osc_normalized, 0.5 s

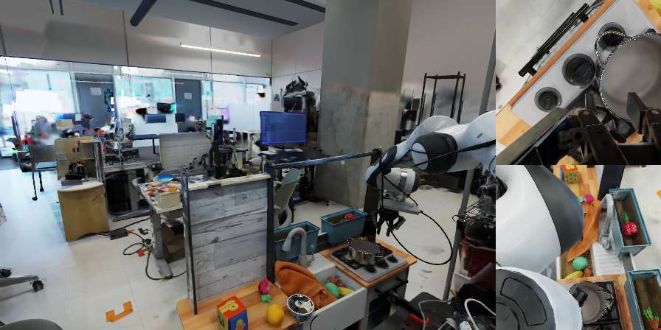R 599 -440 343, 6 8 -99, 69 72 10, 36. Camera 8 585 886, 85 -47 -22, -49 -87 0

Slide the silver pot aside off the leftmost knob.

[-0.001, 0.003, -0.001, 0.008, 0.012, 0.002, 0.19]
